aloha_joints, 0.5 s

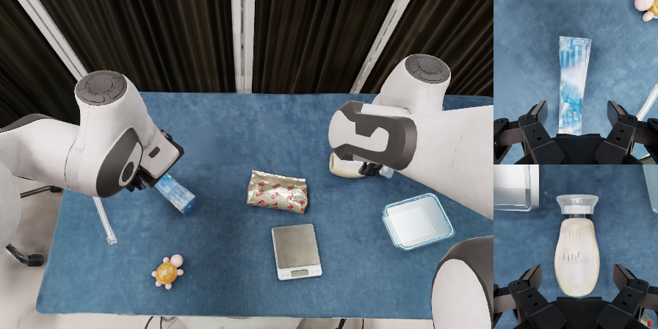R joints 1 18 -7 -130 4 148 41, 535 -312 86, 0 0 -100, -99 10 0, 85. L joints 26 8 -33 -140 10 146 68, 482 182 122, 0 3 -100, -78 62 2, 72. Camera 193 -24 856, 38 -1 -92, -2 -100 0
[0.453, 0.140, -0.584, -2.436, 0.180, 2.542, 1.179, 0.85, 0.013, 0.320, -0.124, -2.263, 0.073, 2.579, 0.721, 1.00]

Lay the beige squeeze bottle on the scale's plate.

[0.454, 0.260, -0.558, -2.404, 0.276, 2.610, 1.182, 0.84, 0.019, 0.315, -0.131, -2.266, 0.074, 2.576, 0.721, 1.00]
